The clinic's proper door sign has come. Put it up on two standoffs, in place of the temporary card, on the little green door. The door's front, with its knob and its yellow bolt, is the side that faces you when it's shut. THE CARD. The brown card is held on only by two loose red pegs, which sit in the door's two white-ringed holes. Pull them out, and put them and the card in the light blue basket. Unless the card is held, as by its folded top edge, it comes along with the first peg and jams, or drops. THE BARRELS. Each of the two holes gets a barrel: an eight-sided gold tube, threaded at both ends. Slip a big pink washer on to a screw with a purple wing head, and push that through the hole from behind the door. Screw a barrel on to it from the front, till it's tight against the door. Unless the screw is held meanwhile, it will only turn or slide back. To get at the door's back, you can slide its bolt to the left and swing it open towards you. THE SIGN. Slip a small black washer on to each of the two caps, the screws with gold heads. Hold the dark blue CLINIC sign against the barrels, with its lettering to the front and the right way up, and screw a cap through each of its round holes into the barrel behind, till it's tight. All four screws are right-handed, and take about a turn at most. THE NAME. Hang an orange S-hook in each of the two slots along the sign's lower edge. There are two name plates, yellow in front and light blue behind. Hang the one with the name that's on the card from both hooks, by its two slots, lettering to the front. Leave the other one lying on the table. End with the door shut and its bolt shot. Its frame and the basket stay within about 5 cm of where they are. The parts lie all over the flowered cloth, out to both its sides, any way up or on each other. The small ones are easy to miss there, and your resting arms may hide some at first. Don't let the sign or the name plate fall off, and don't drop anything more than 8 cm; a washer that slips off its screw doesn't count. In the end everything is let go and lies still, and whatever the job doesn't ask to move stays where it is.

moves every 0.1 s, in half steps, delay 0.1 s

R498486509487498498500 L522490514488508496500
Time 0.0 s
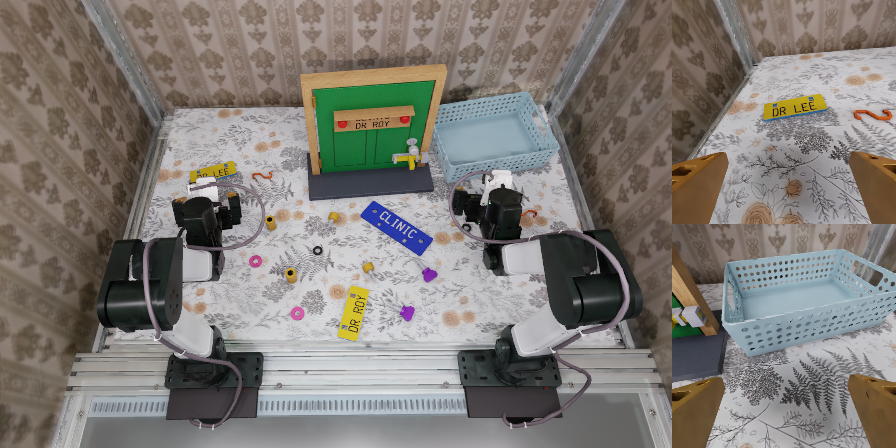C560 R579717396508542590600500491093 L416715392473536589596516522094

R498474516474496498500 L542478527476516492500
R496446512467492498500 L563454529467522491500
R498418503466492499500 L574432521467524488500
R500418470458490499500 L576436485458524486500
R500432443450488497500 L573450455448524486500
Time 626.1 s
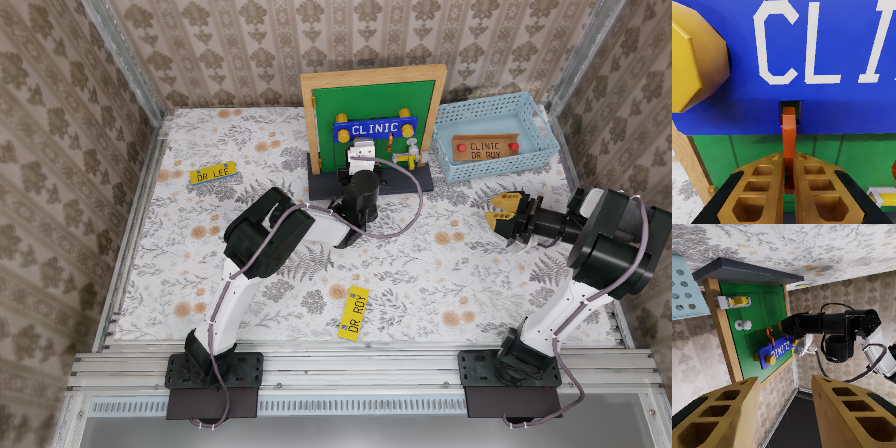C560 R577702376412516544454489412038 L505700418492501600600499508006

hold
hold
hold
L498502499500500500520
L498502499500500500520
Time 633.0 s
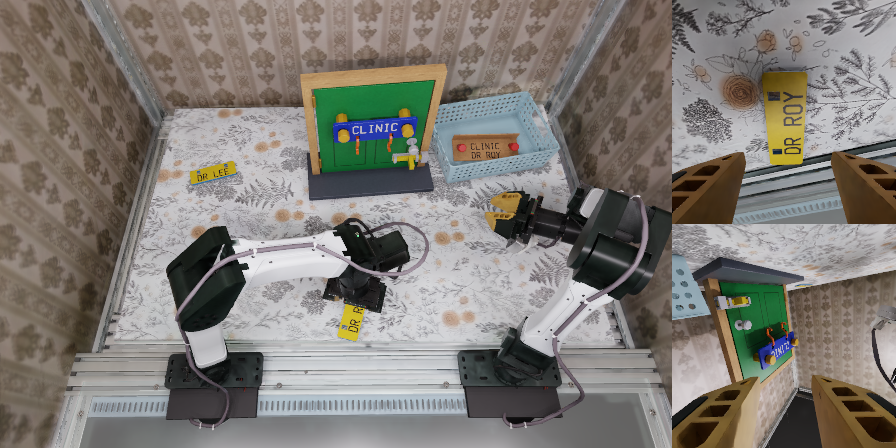C560 R577702376412516544454489412038 L503722329501600501597499474066

L494502498
hold
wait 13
L503526500
L506544499
L507558498
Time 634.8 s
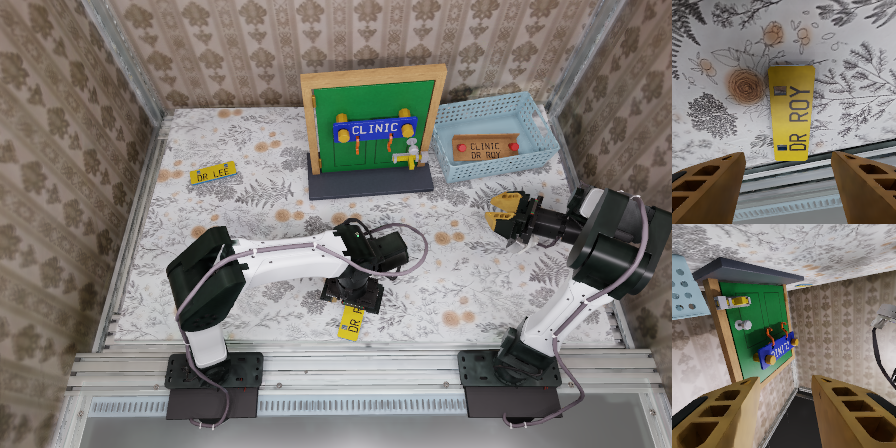C560 R577702376412516544454489412038 L502722328499600500597501474066

L499556494
L498558493
L499552494
L500552493
L499552492
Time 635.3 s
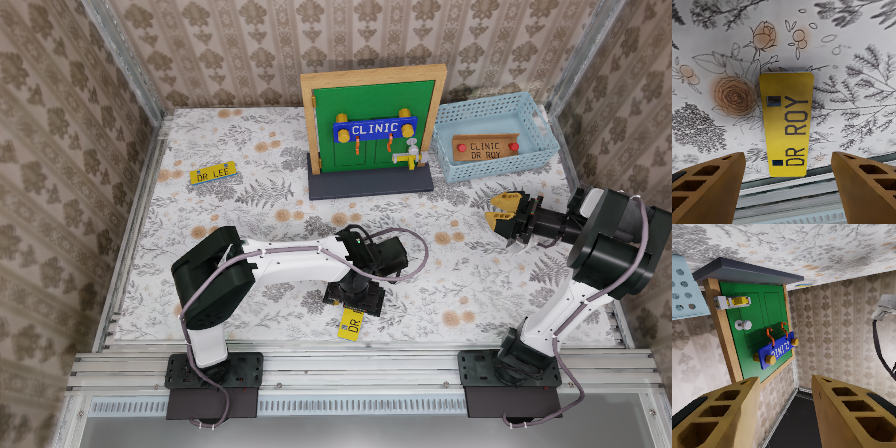C560 R577702376412516544454489412038 L503728329501600501597499474066

L496550492
L494546491
L493546492
L493546492
L493540492
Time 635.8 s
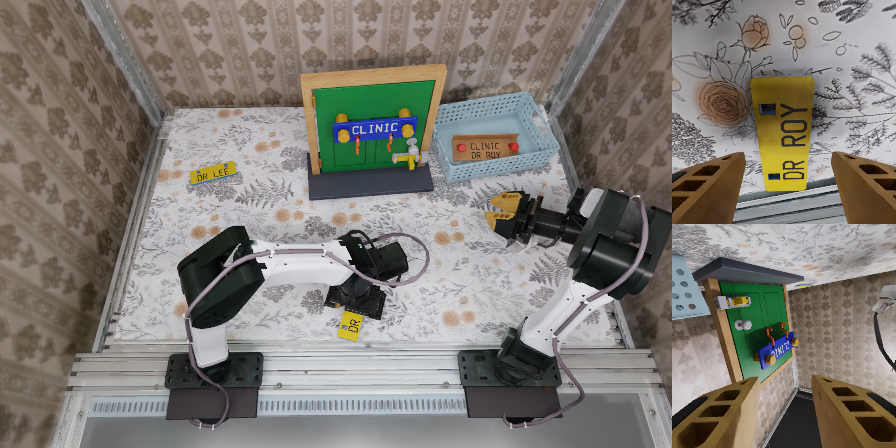C560 R577702376412516544454489412038 L504732328502600501596499474066

L492536491
L492530491
L490528490
L489528492498500506500
L487528490498498506500
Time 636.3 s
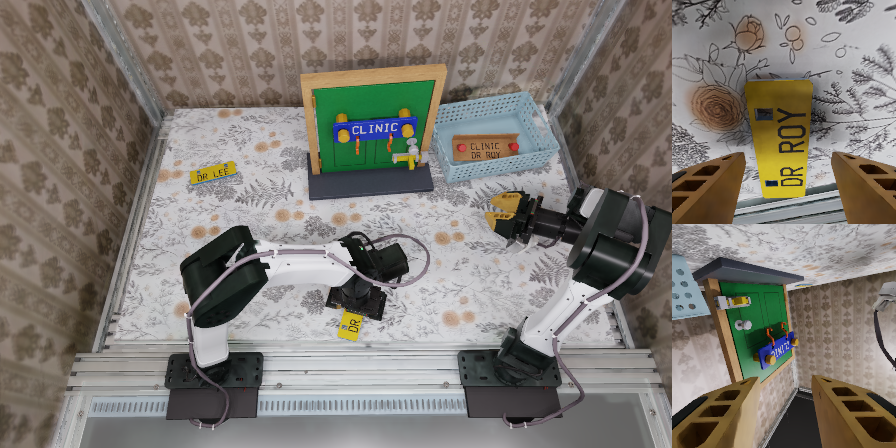C560 R577702376412516544454489412038 L504734328502600501596498474066

L489524492
L495514496
L500506500
hold
hold
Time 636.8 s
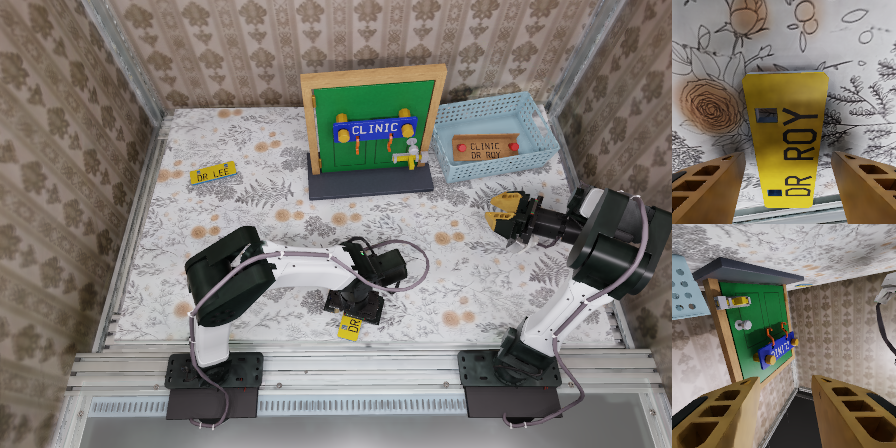C560 R577702376412516544454489412038 L503737327500600500596500474066

hold
hold
L498500499500500500460
L498500499500502500460
L498500499500502500460
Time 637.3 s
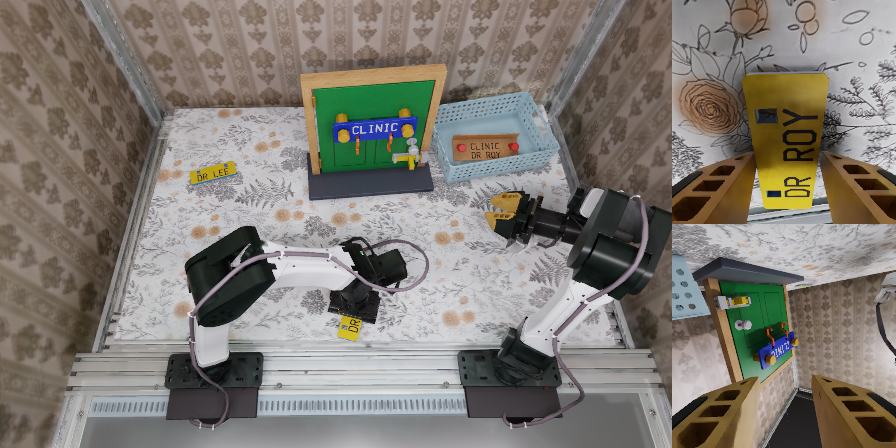C560 R577702376412516544454489412038 L503737327500600500597500474047

L500498500500502500460
L498498499500502500460
L500498500500502500460
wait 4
L502462507503506500490
L506426515507510498490
L518422536515522496490
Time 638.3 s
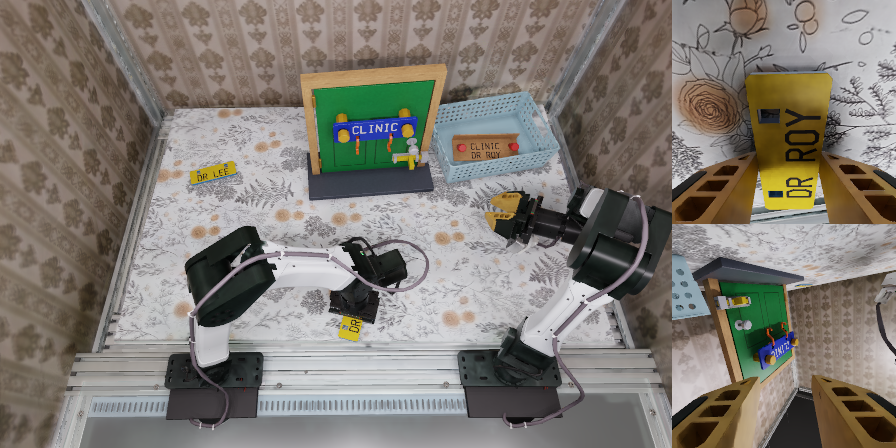C560 R577702376412516544454489412038 L503737327500600500597500474045

L528424556526532492490
L529438571535540493490
L526446579539544494490
L535448591545544493490
L543450599546544492490
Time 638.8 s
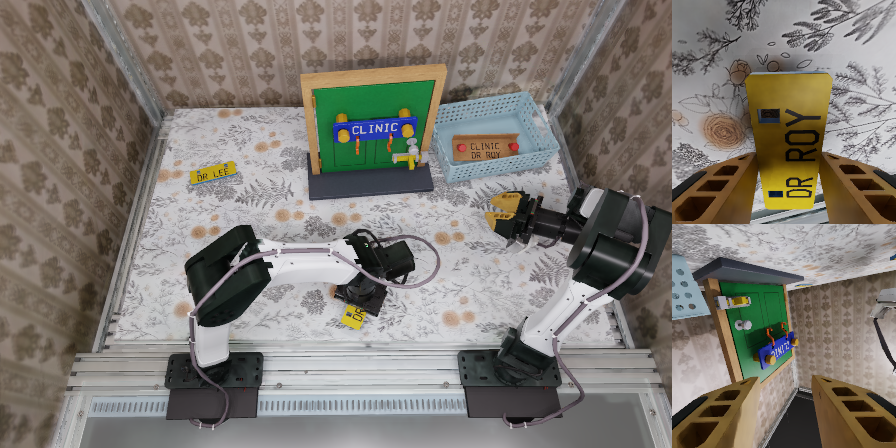C560 R577702376412516544454489412038 L507731333501599510590503457045

L548450606549544491490
L552450608550544493490
L549452609551542498490
L548454610552540501490
L545452611554538505490
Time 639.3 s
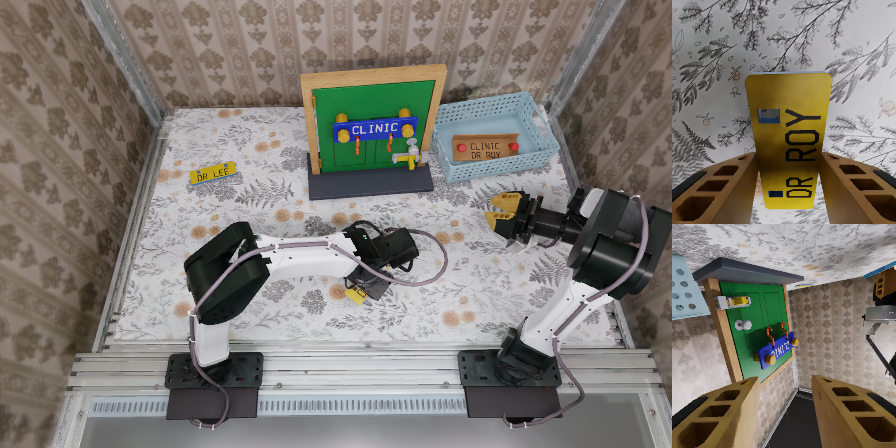C560 R577702376412516544454489412038 L512728347508595530576514437045

L542448611555536506490
L541442613556534509490
L540436614557532510490
L537432615558530513490
L534428612558528513490
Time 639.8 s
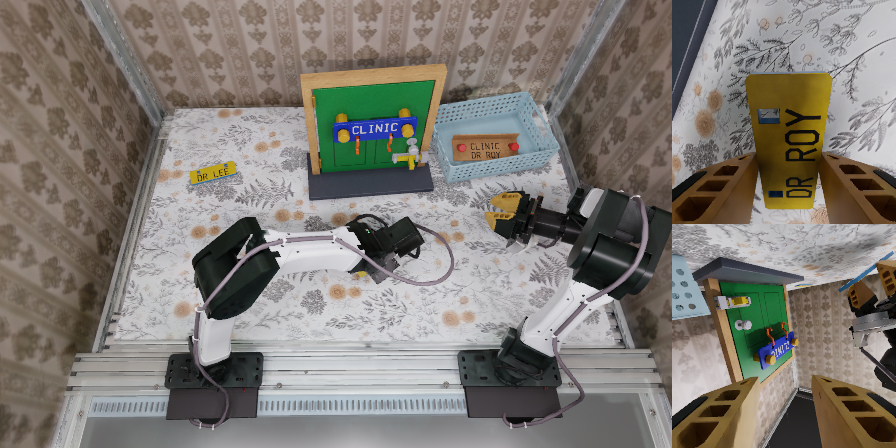C560 R577702376412516544454489412038 L516726359510587548561533428045

L532424611558526516490
L528420610558522519490
L524416608559520521490
L520412607558516523490
L514410605558512526490
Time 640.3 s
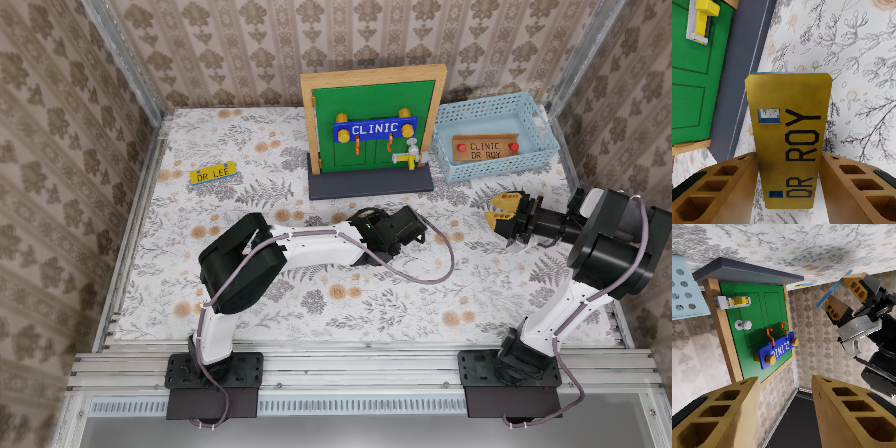C560 R577702376412516544454489412038 L519720374509573568539560430045

L510406604557510527490
L505404601557506530490
L500400597556502532490
L496398596553498532490
L490398597552494534490
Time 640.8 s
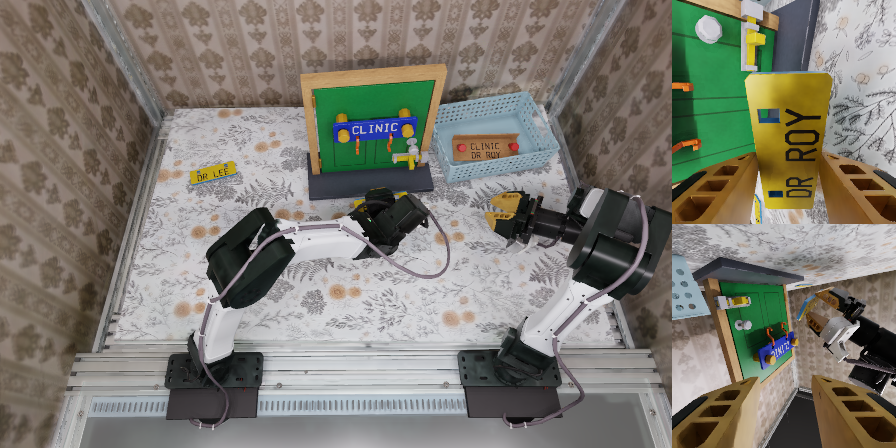C560 R577702376412516544454489412038 L519713387503555583517582445045

L488410593544492525490
L490422584535492513490
L492434571528492506490
L497438560524492501490
L501442553522494497490
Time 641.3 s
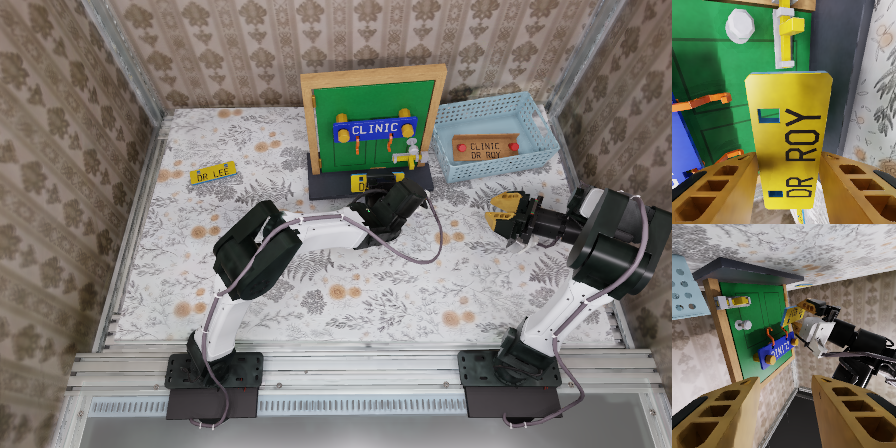C560 R577702376412516544454489412038 L517708399496543590501590457045

L501444548521494496490
L498444546519492494490
L500446547518492493490
L500446547518492493490
L499448542518492493490
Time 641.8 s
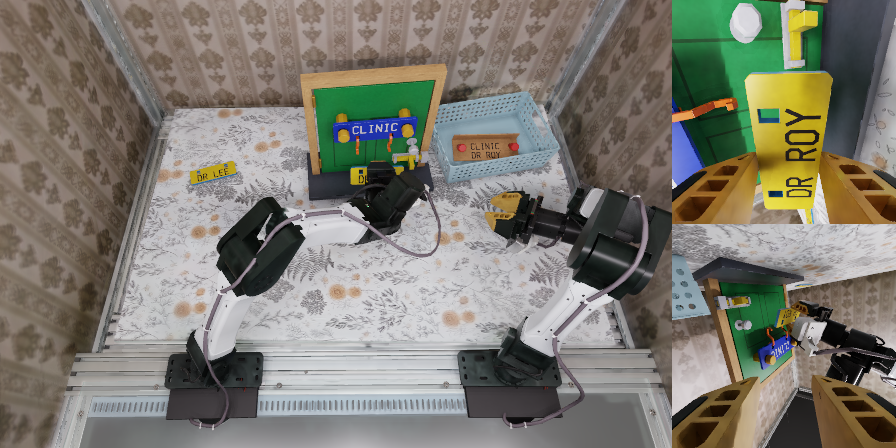C560 R577702376412516544454489412038 L517707403495540591499591460045

L498450536516492492490
L500450530516494492490
L501448528517494490490
L501448528517494490490
L500450527516492489490
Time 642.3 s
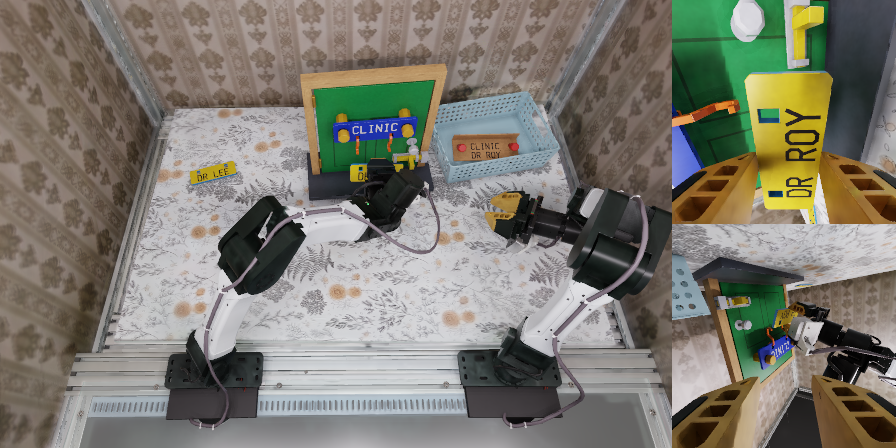C560 R577702376412516544454489412038 L517707405495539592498592461045

L499456524514492491490
L498468516510494493490
L498486506504498498490
hold
hold
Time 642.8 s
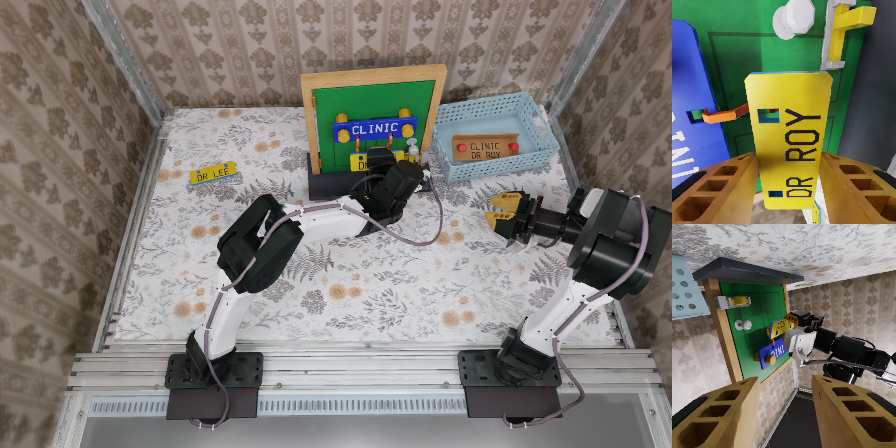C560 R577702376412516544454489412038 L517701408493533594503594467045

hold
L499502502
L496502502
L494502505
L494502505
L494502505
L496502505
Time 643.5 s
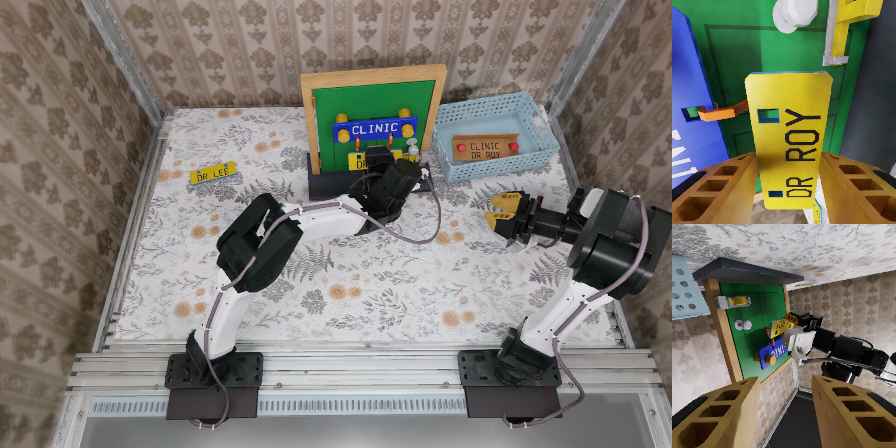C560 R577702376412516544454489412038 L515701409492533594503594467045

hold
hold
L504502501
L504502501
L504504501
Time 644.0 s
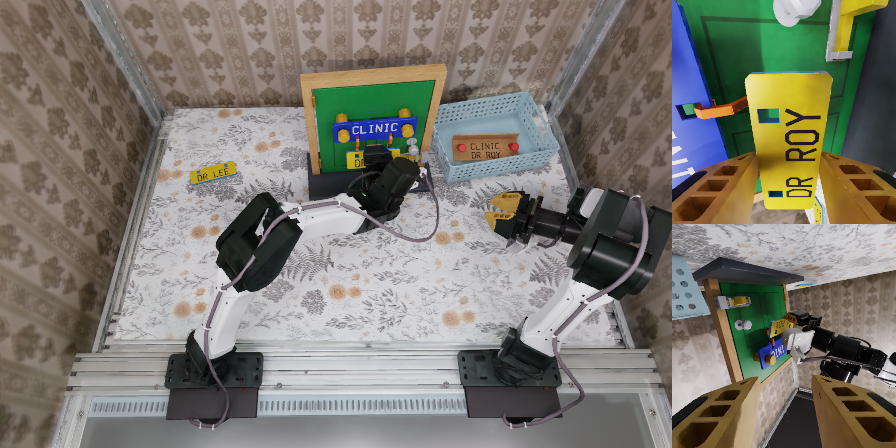C560 R577702376412516544454489412038 L515701410492533594502594467045

L503504502
L502504501
hold
hold
hold
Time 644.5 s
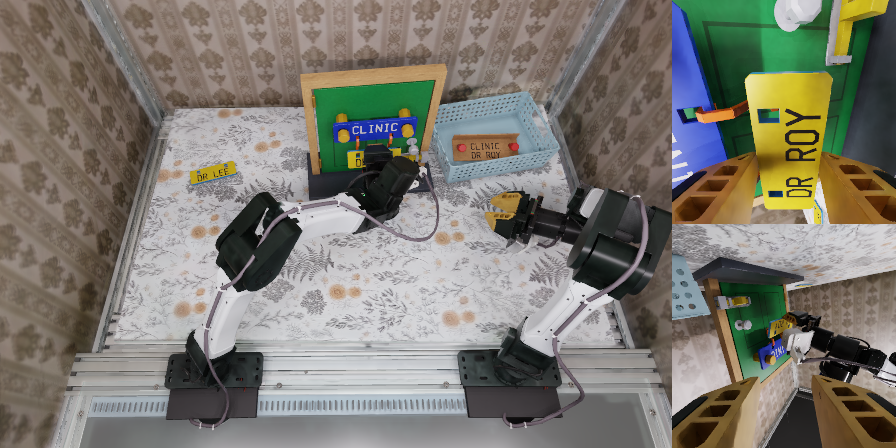C560 R577702376412516544454489412038 L515701410493534594503594466045

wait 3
L499504502
L499504502
L498504503
L498504503
L499504504
L499506504
L501506506
L502506504
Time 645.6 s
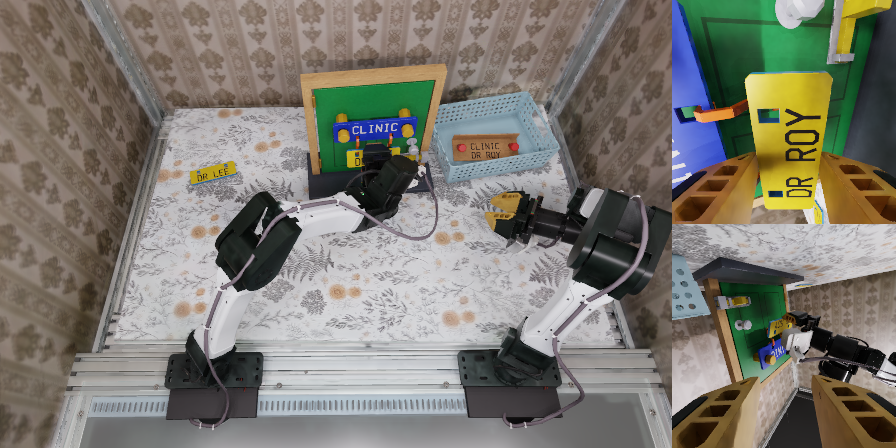C560 R577702376412516544454489412038 L514701411493534594503594466045

L502506504
L502508504
L502508507
L502506507
L502502507
L502496507
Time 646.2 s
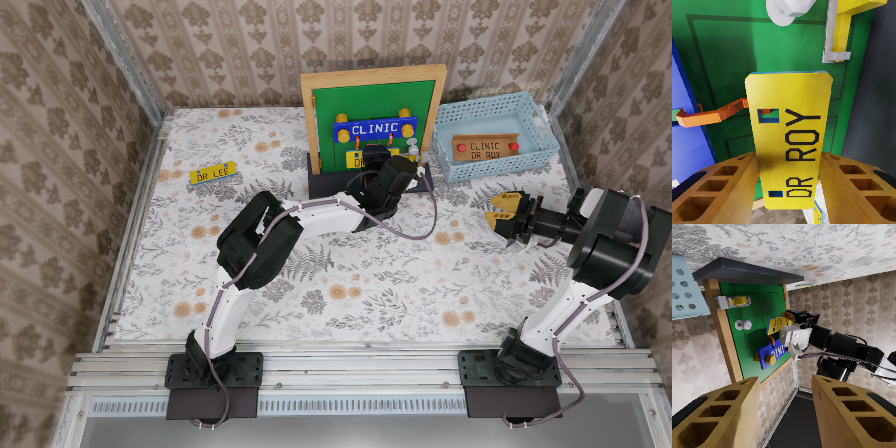C560 R577702376412516544454489412038 L514702412493534594502594466045

L502494507
L503494510
L503494510
L504494511
L504496511
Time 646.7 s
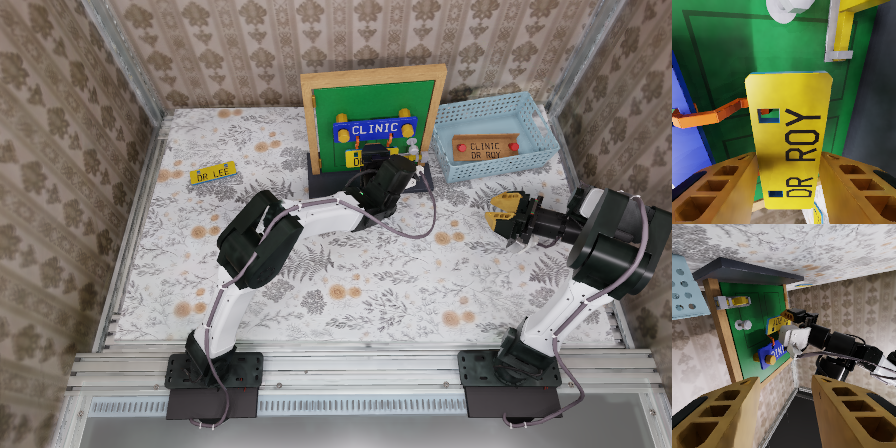C560 R577702376412516544454489412038 L514703412493534594503594466045

L504496511
L504496511
L504498508
L505500506
L504500505
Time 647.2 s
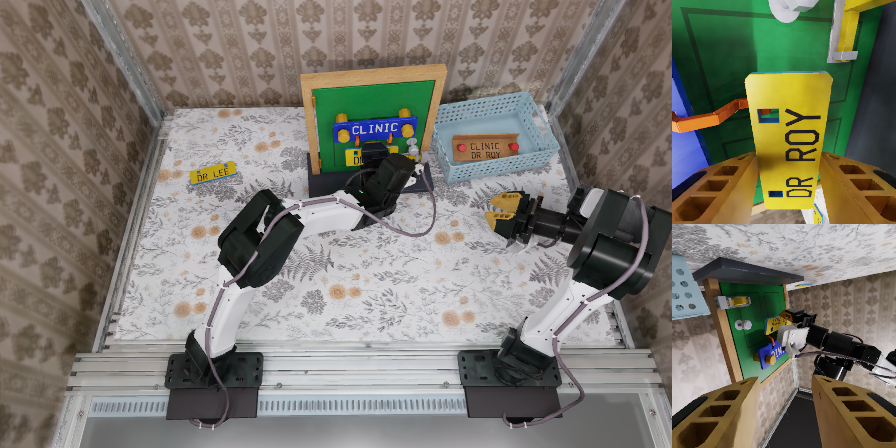C560 R577702376412516544454489412038 L514703413493534594503594466045

L504502505
L505504504
L505504504
L503506502
L503506502
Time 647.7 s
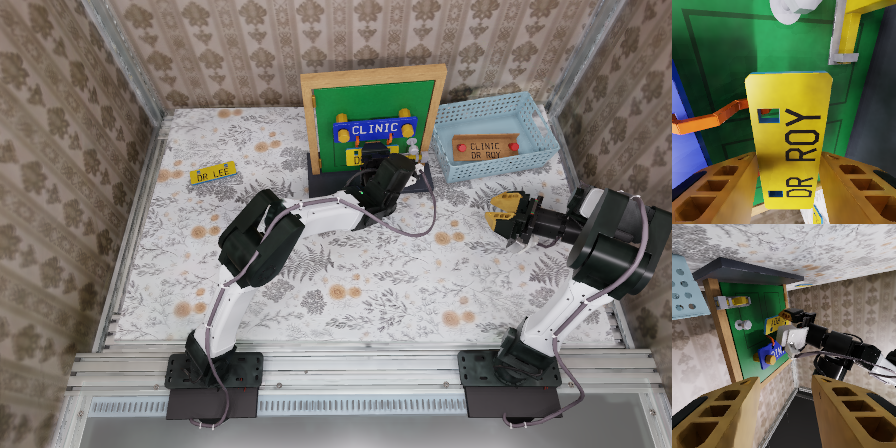C560 R577702376412516544454489412038 L514703414493533594504594467045

L503508502
L503510502
L502510501
L502510501
L502510501
